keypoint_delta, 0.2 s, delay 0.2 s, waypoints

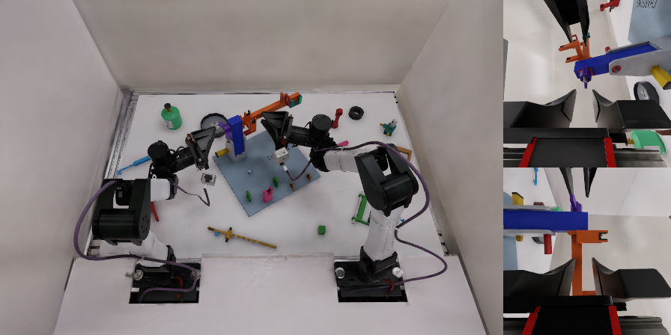R 32 740 604, -97 -2 23, 2 -100 -4, 35. L -130 749 556, 88 1 48, -12 97 20, 37. Camera 950, -1 87 50, 100 1 0

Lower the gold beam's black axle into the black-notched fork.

R522511509503502511502511514 L499503500499505501501496500
